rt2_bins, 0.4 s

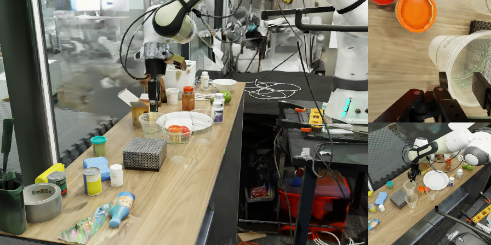R 649 224 130, -6 37 -93, -14 92 38, 28. Camera 275 1392 533, 21 -91 -35, -97 -23 0

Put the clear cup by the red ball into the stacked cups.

0 102 100 158 129 128 128 168
